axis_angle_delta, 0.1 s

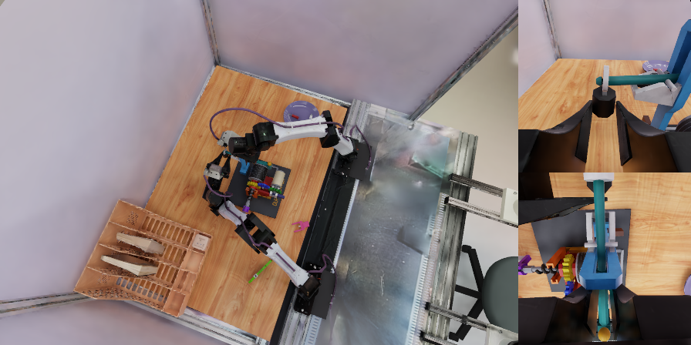R 398 -86 184, 38 0 -92, 2 -100 1, 14. L 503 -79 138, 2 -97 25, -100 -2 1, 27. Camera 214 303 1349, 10 -28 -95, -94 -34 0

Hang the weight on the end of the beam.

right position: 0.0 0.0 0.0; rotation: -0.14 0.12 0.98 0.2; gripper: 0.0
left position: 0.2 0.1 0.0; rotation: -0.51 -0.84 0.18 0.7; gripper: 0.0
